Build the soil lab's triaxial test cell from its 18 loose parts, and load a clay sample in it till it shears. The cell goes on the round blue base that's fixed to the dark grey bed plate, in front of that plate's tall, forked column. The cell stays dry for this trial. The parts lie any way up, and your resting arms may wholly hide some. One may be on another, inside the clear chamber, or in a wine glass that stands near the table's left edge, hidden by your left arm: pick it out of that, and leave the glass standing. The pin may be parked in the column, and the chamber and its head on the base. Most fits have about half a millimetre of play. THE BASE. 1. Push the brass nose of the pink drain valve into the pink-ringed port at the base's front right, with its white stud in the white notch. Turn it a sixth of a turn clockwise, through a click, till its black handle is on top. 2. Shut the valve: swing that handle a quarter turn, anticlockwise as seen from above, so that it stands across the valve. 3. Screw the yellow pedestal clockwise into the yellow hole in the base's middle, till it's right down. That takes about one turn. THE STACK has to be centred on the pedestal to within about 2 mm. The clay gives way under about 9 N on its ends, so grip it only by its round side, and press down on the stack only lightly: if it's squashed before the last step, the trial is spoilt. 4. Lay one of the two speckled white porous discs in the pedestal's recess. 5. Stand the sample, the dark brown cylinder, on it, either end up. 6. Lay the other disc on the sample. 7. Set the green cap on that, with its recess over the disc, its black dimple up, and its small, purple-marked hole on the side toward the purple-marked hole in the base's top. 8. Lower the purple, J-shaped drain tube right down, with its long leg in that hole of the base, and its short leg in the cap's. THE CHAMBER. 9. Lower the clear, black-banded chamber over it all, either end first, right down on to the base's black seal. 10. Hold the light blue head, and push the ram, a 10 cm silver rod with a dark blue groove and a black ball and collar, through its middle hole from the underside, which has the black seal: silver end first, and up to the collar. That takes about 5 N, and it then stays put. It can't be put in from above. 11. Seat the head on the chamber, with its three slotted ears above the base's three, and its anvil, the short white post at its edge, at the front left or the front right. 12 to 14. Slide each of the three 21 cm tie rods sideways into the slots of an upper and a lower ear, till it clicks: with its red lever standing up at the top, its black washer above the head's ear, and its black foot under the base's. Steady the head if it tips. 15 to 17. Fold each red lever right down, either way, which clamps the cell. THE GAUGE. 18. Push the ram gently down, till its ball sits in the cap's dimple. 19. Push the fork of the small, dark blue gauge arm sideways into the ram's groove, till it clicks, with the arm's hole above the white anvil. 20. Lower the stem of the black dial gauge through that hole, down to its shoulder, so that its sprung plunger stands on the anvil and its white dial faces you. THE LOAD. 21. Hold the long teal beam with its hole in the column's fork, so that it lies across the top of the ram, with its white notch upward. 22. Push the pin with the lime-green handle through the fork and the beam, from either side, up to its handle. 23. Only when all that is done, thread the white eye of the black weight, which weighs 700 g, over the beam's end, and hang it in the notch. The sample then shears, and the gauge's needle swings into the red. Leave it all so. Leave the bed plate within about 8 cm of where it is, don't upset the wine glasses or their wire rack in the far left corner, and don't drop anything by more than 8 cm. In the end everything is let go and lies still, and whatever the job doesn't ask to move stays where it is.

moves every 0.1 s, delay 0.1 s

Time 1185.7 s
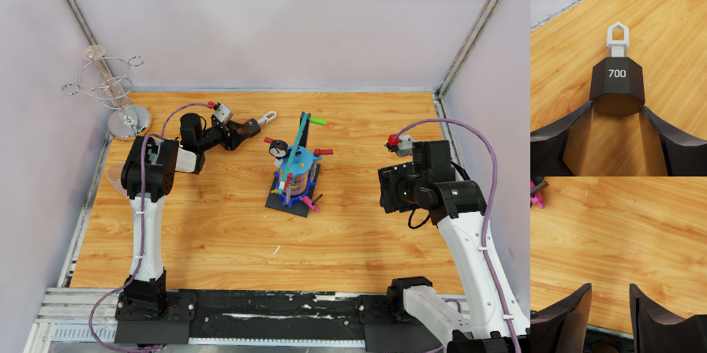C559 R572693346486581557597501523035 L481729431578514561561501421067

L499500500500499500507
hold
hold
hold
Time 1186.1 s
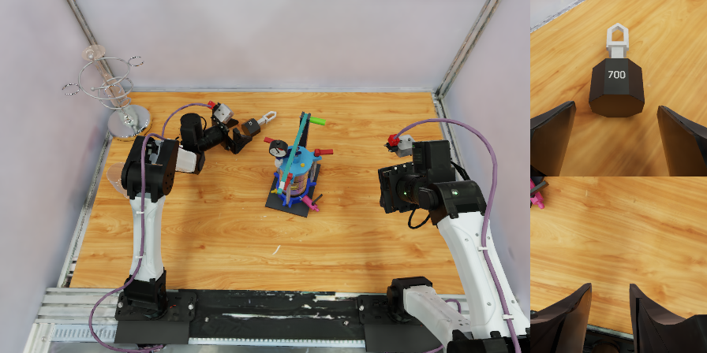C559 R572693346486581557597501523035 L481729431578514561561501421073

hold
hold
hold
hold
hold
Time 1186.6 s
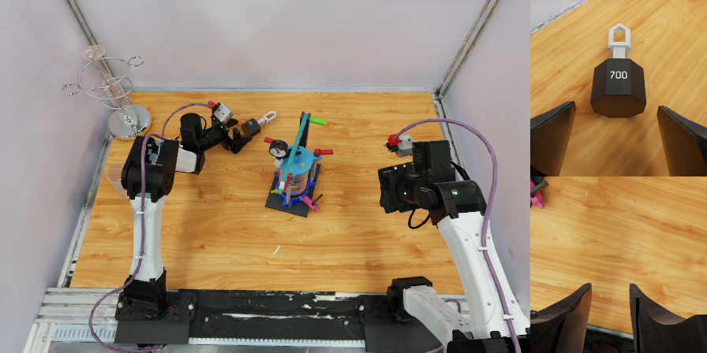C559 R572693346486581557597501523035 L480729431578514561562501421073

L504503504
L509506508499499500500
L513508512
L516510514
L516513514
L514514513497499500500
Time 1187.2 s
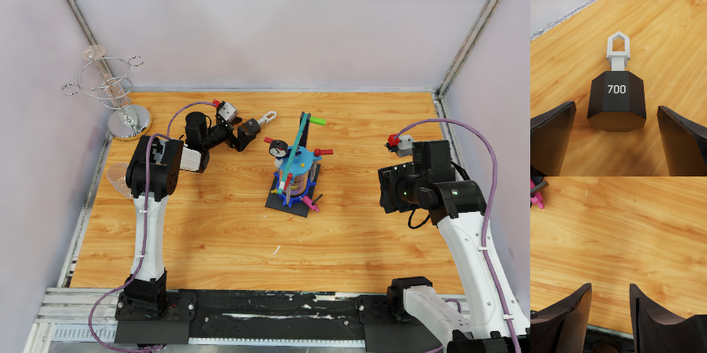C559 R572693346486581557597501523035 L485730434578513561561503421073

L512512512497499500500
L510511509497500499500
L506509506497500499500
L503509504496500499500
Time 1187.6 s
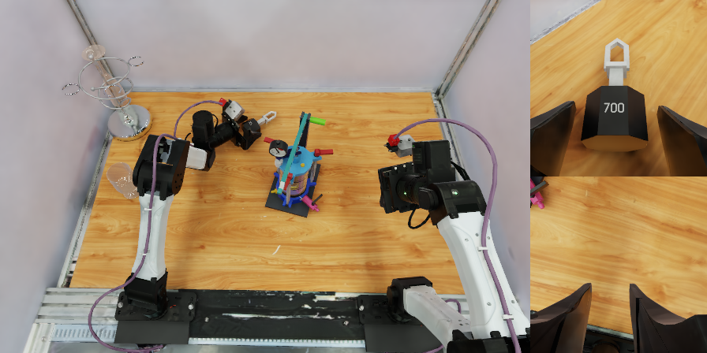C559 R572693346486581557597501523035 L488731436578512561561504421073

L501507503497500500500
L501506503497500500500
L501506503497500500500
L501507503497500500500
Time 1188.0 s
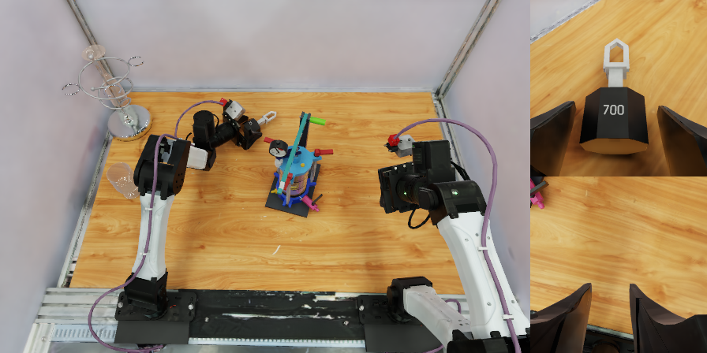C559 R572693346486581557597501523035 L489731436578512561561503421073

L501507502
L500507500
L500505499
hold
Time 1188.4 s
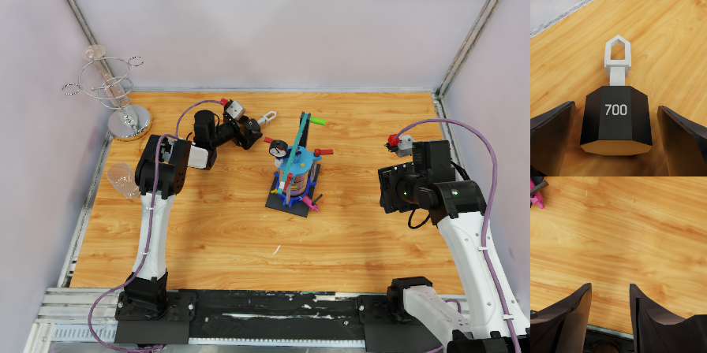C559 R572693346486581557597501523035 L489733437578514561561501421073

hold
hold
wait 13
L500499500500500500460
L500498500500500500460
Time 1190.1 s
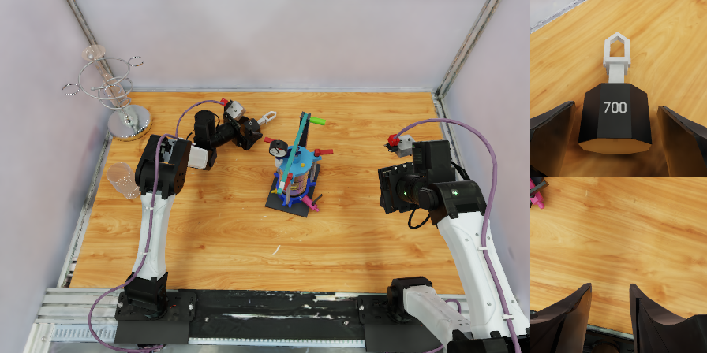C559 R572693346486581557597501523035 L489733437578514561561501421064

L500499500500500500460
L500499500500500500460
L500499500500500500460
L500499500500500500460
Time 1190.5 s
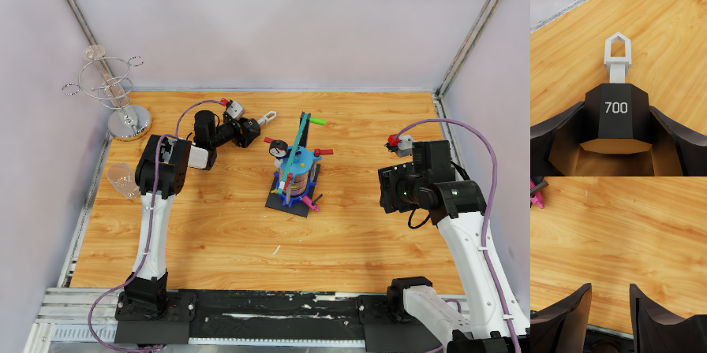C559 R572693346486581557597501523035 L489733437578514561562501421052

hold
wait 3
R500500500500500500535 L500499498498500500490
R500500500500500500535 L500499497496500501490
R500500500500500500525 L499489496495500501490
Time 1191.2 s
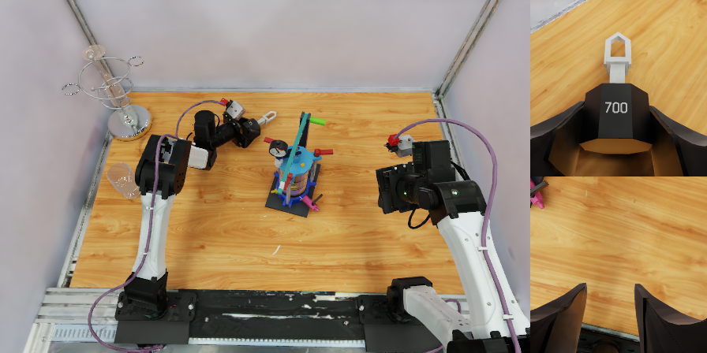C559 R572693346486581557597501523068 L489733437578514561562501421052

L499479495494500501490
L499462494494499501490
L499447494495499501490
L500429494
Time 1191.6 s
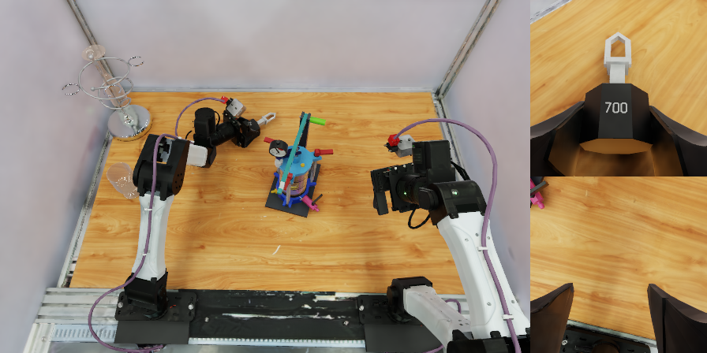C559 R572693346486581557597501523070 L488733436576523561563494423052

L503410495504499499490
L507392495510499498490
L510375496515500496490
L514365495518501495490
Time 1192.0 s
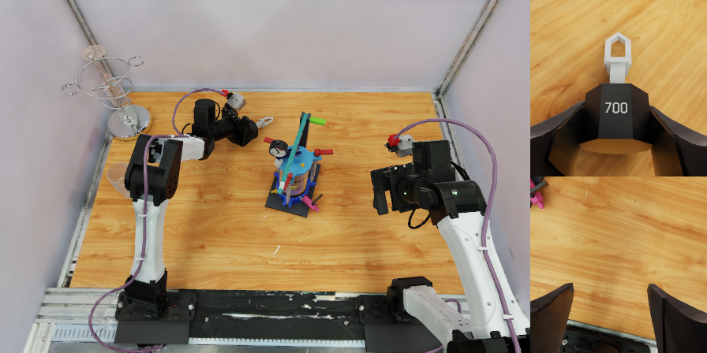C559 R572693346486581557597501523070 L487726431573535559566487426052

L516363493520501494490
L518365490520501494490
L520366487520501493490
L523367482520501493490
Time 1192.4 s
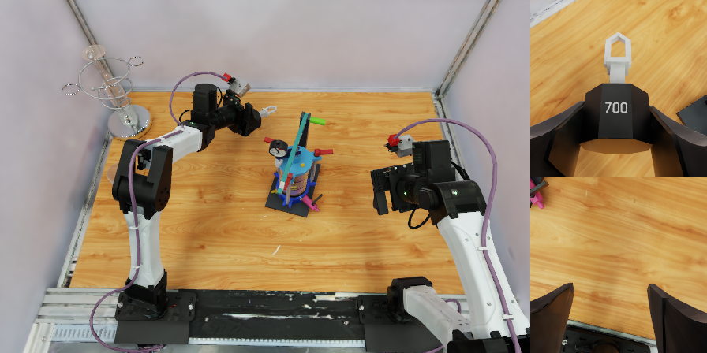C559 R572693346486581557597501523070 L491708427572536559567488426052

L524366478521501493490
L527366473524501492490
L528367468526501491490
L531360465533501487490
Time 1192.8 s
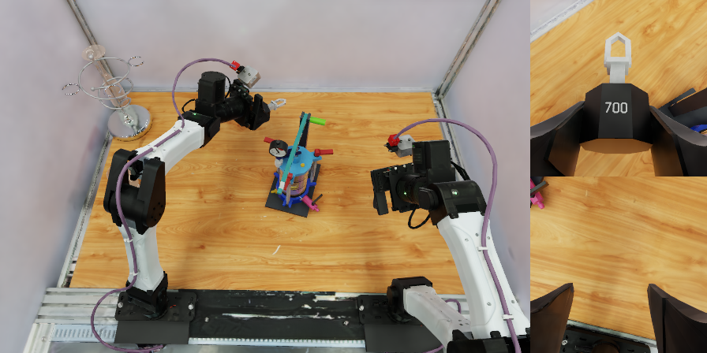C559 R572693346486581557597501523070 L499691418572536559566491425052

L533353464538500483490
R494496502501499505500 L533360459540500479490
R487492504503499511500 L532370455539500477490
R483484505505500518500 L528385451537500474490
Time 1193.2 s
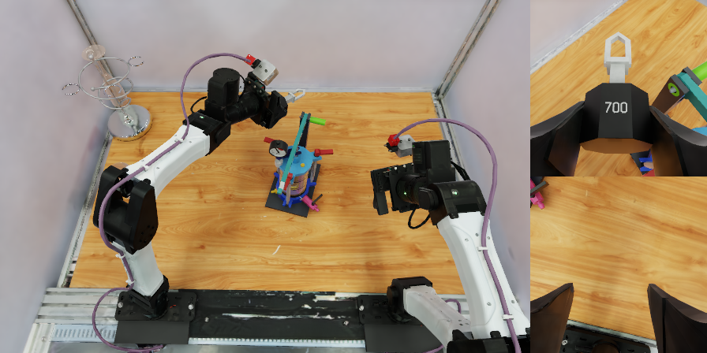C559 R571693346484581557597503523070 L511672406575523562563500423052

R480477507508501524500 L525393451536500472490
R478467506509502531500 L521399452534500469490
R474459505511501536500 L518398453534499466490
R472453503510499540500 L515395453533499462490
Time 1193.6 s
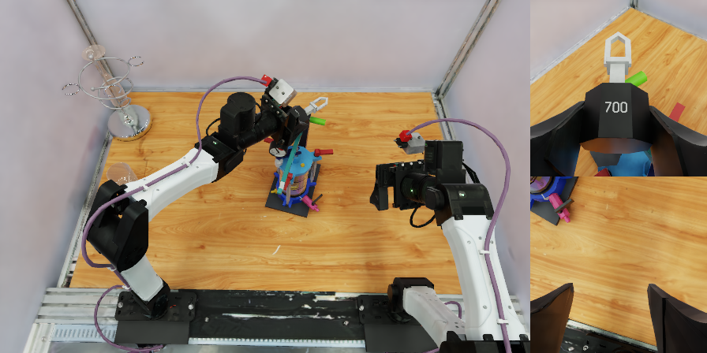C559 R568688348471573562596523518070 L523670391579511560560503420052

R469448503511498542500 L512394453532499459490
R468444503509495543500 L509401453528500458490
R467441503509493543500 L506404453526500456490
R467439503507491541500 L503409457524500457490
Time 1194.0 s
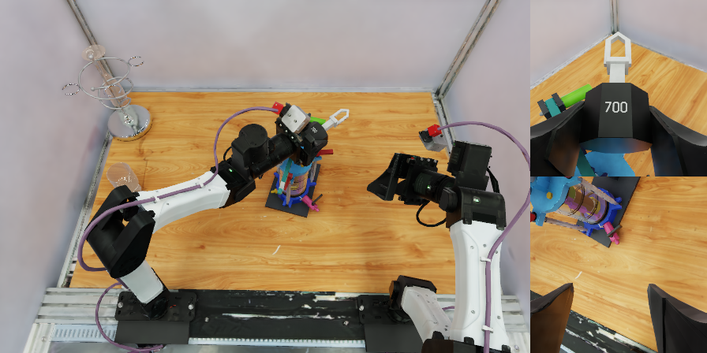C559 R563678349450554568581556516070 L532668378581493558558501419052

R467438504506490539500 L502419459521500460490
R466440506504489535500 L500429466519500465490
R465441508503489531500 L498440473517499470490
R467448514503493522500 L497451479514500477490
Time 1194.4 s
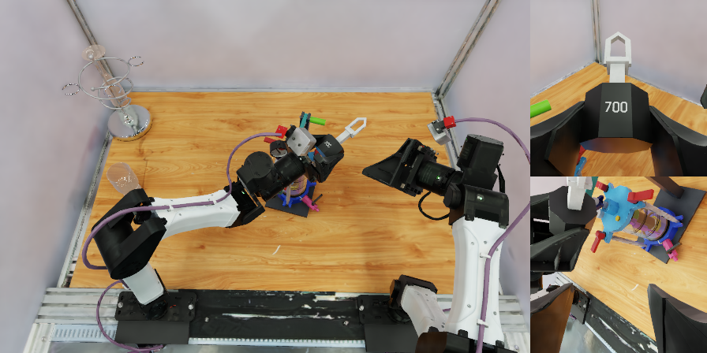C559 R556666352433533567558579519070 L539666367581479555556498417052

R468456518503496515500 L497457483512501481490
R471465518503498509500 L493451487512501482490
R476471518504501505500 L489444491512500481490
R481479510503499503500 L487438492513500479490
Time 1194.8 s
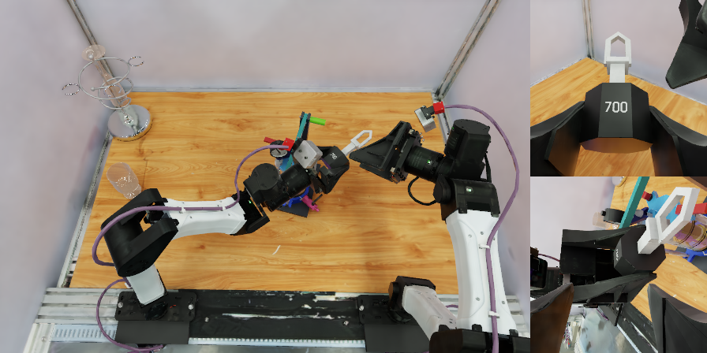C559 R546659356425526562547586521070 L541671364582481554554498416052

R484486503502497501500 L487436493513500479490
R491488500502498501500 L487436493513500479490
R495488500503498500500 L487436493513500479490
R498487500504499500500 L487437493513500479490
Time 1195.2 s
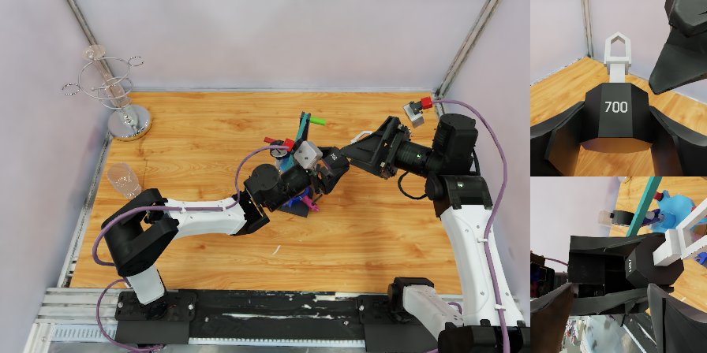C559 R543659357424526560546587520070 L541671364582481554554498416052

R498487500504499500500 L487439494513499480490
R498487500504500500500 L487443494512499481490
R498487500504499500500 L488448494511499483490
R498488500504499500500 L489454494509500485490
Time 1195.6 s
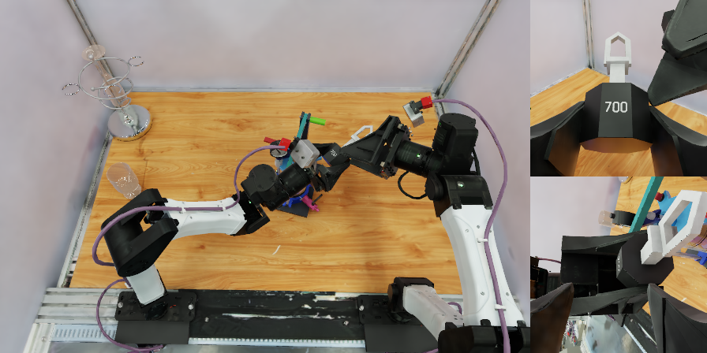C559 R542658357424525560546586521070 L540665364580473554555497416052

R499492500 L491462495508500488490
R499497500 L494473496506500491490
L497484498504500494490
L500494500502500498490
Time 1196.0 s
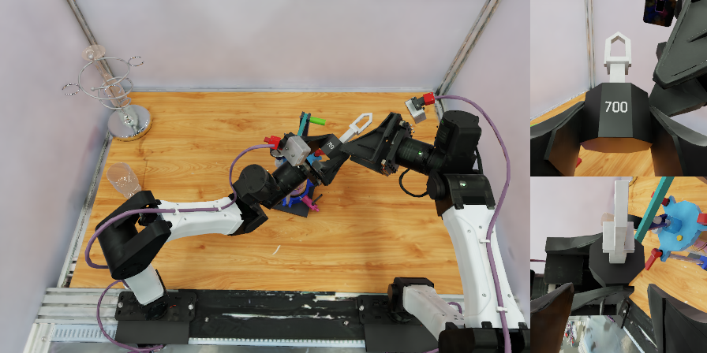C559 R542656357424524560546586523070 L538656363576462552555497417052

hold
L502501501
L502501500
R495499508501502501500 L502501500
R490497517503504501500 L502501501
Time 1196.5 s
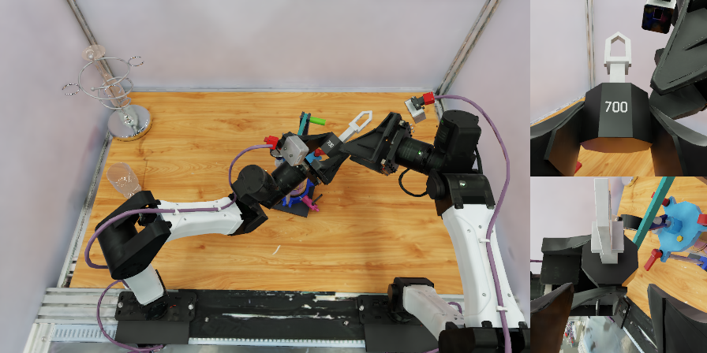C559 R542656357424524560545586524070 L538655363576461552555497417052

R485500520502504501500 L502501501
R483505522501504501500 L502501500
R486510516498502500500 L502501500
R487513511497501500500 L502501500
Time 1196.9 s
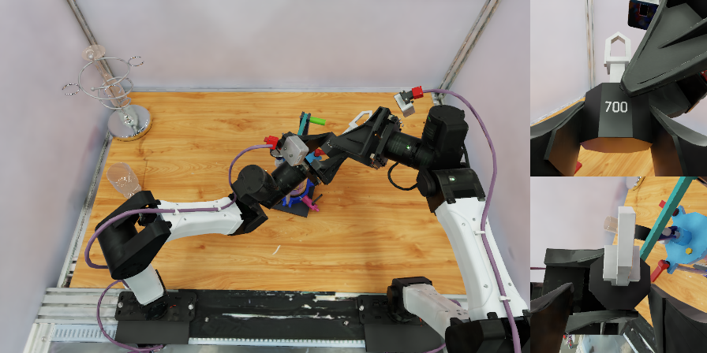C559 R536655361423522560545585527070 L538655363576461552555497417052

R493512506497501500500 L502501500
R498510504497502500500 L502501500
R502509503497503500500 L502502500
R502510503497503500500 L502503500
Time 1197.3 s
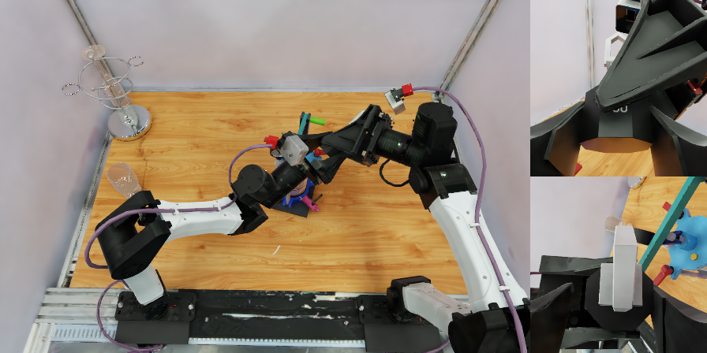C559 R533656362422522559544586527070 L538654363576460552555497417052

R502510503497502500500 L502504500
R502510503497502500500 L501504501
R502509502497502499500 L501503501
R502507501 L501503501
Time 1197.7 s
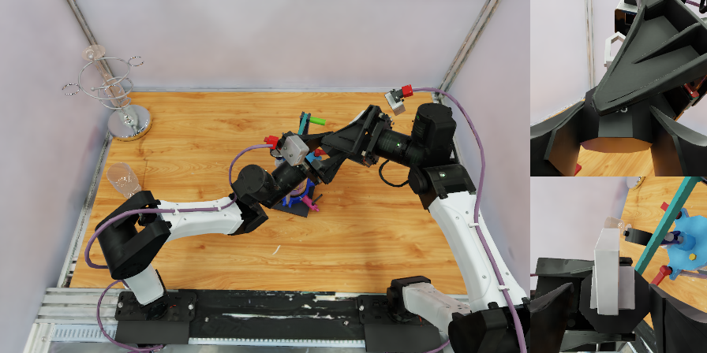C559 R534657363423523559544586525070 L538655363576460551555497416052

R501503501 L501503501
R501503500 L500502501
R500502499
R500502499
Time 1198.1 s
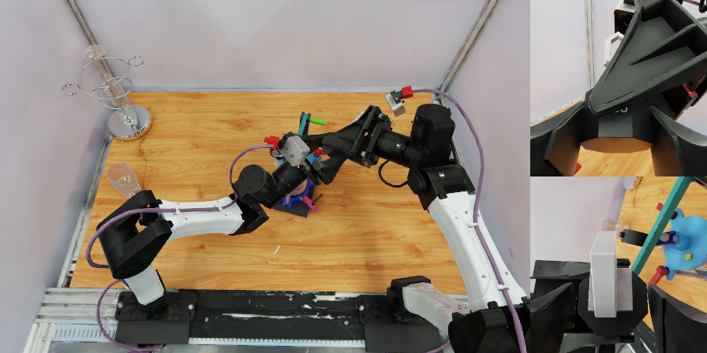C559 R534658363424523560545586524070 L538655363576461551555497416052

R500502499
R500502499
hold
hold
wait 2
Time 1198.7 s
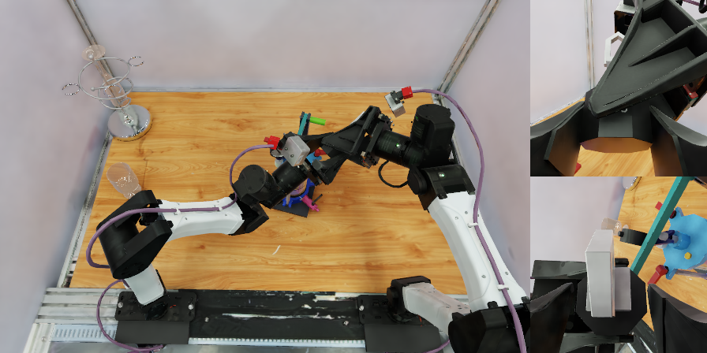C559 R534658363424524560545586523070 L538655363576461551555497416052

hold
hold
R500500500501499500460
R500500500501499500460
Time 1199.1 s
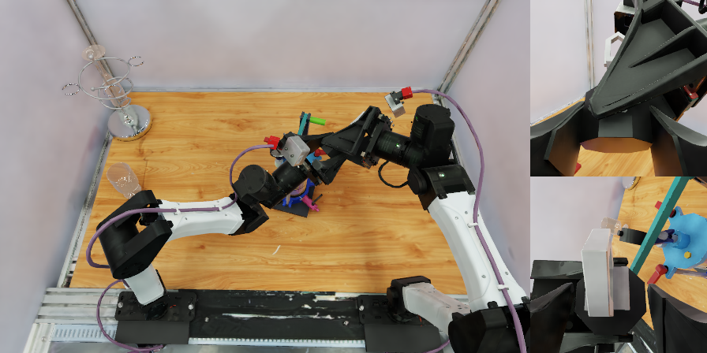C559 R534658363424524560545586523059 L538655363576461551555497416052

R500499500501499500460
R499498499501499501460
R499498499501499501460
R499498499501499501460
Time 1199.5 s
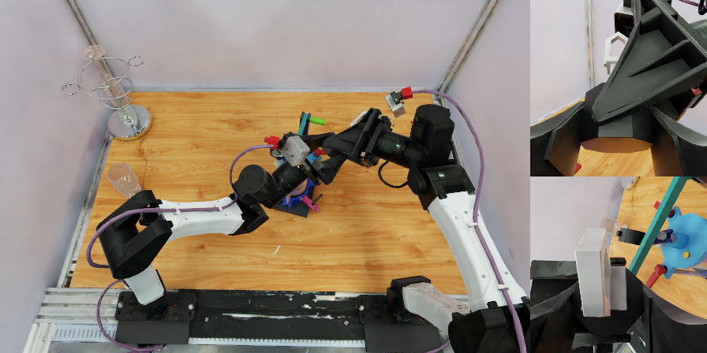C559 R534659363424524560546586523052 L538655363576461551555497416052

R499498499
R499499499
R499499499
R499499499
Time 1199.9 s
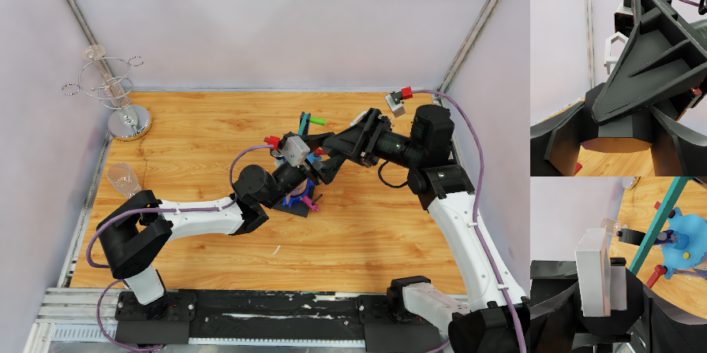C559 R534659363424524560545586524052 L538655363576461552555498417052

R499499499
R499498499
R500498499
hold
hold
R499498499
R499498499
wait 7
L501502500500500500532
L502503500500500501532
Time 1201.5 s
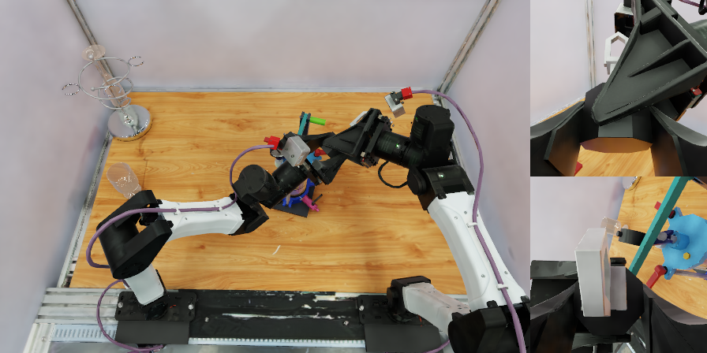C559 R534659363424524560545586524052 L538655363576461552555498417052

L502503500500500501530
R500496501 L504514502498499505500
R500495501 L504514502498499505500
R500495501 L504514502498499505500
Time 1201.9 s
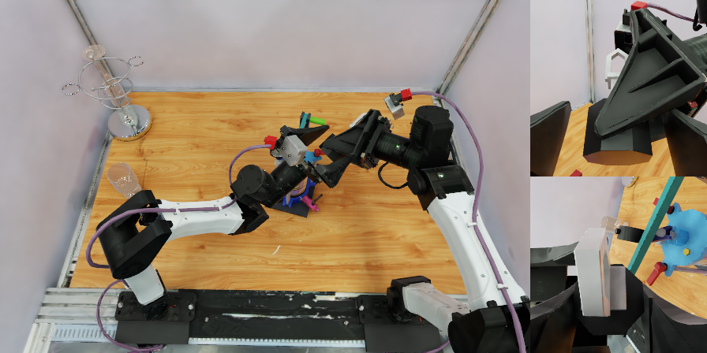C559 R534660363424525559545587521052 L538652363575457551555497416082

R500496501 L504515502498499505500
R500496501 L504514502498499505500
R500496501 L504514502498499505500
R500496501 L504514502498499505500
R500496501 L503514502498499505500
R500496501 L503514502497499505500
R500496501 L503513502497500504500
R500496501 L503513502497500504500
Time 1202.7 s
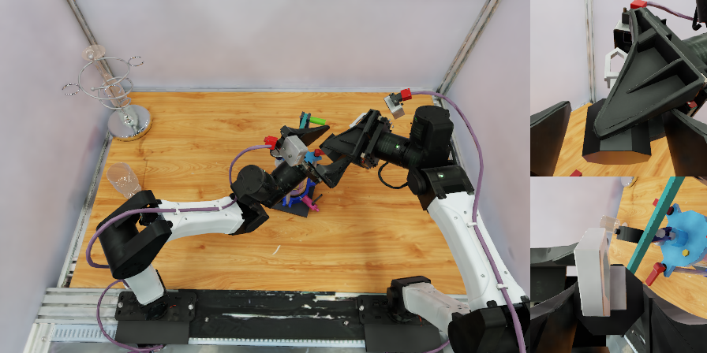C559 R534660363424525560545586523052 L538652362575457550555498416082

R500496501 L503513503497500504500
R500496501 L502513503498500504500
R500496501 L502513503498500504500
R500496501 L502512503498500504500
R500496501 L502512503498500504500
R500496501 L502511503498499503500
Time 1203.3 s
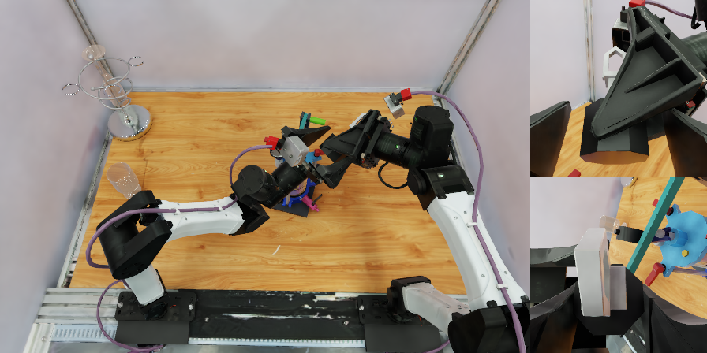C559 R534660363424525560546586523052 L538653363576459550555498416082

R500496501 L501509502
R500496501 L501507501
R500497500 L500506501
R500497500 L500505501
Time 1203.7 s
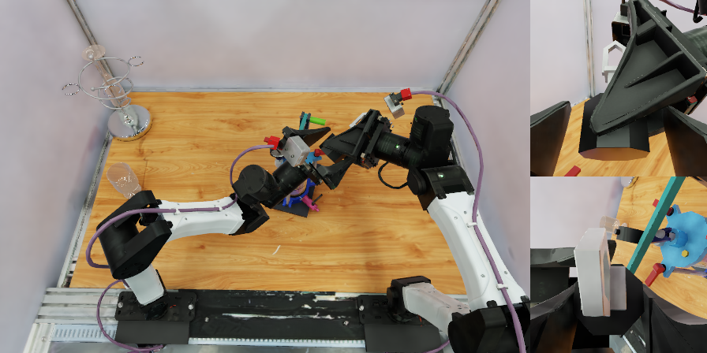C559 R534659363423524560545586523052 L539654363576460551555498416082

R500497500 L500505501
R500498500 L500505501
L500505501
L501505501
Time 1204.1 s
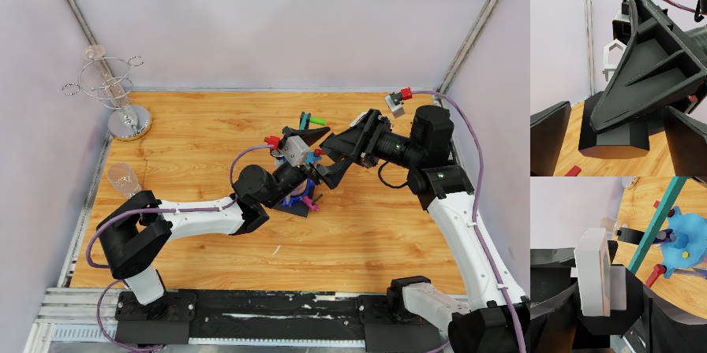C559 R534659363423524560545586523052 L538654363576460551555498417082

L501505500
L497500497501500499500
L492495493503500496500
L485510491501498501500
L478522491498496505500
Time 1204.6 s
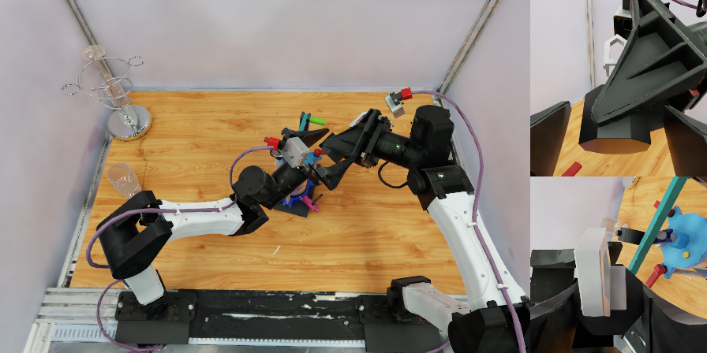C559 R534659363423524560545586523052 L537657363576461552555498417082

L467525486497494509500
L459518482497493510500
R500501499504498498490 L454508480497491513500
R501503499508497497490 L453504481497489516500
